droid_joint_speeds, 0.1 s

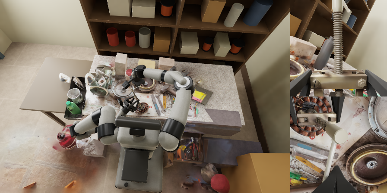R joints -95 14 -88 -89 15 23 -73, 406 49 212, -7 -8 -99, 77 63 -10, 0. L joints 4 60 -58 -112 54 -57 -21, 343 62 135, 69 -63 36, -72 -54 44, 64. Camera -199 -32 1178, 48 2 -88, 7 -100 2

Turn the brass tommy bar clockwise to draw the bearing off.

[-0.21, 0.25, -0.06, -0.47, 0.16, 0.13, 0.08, 1.00, 0.00, 0.00, 0.00, 0.00, 0.00, 0.00, 0.00, 0.75]
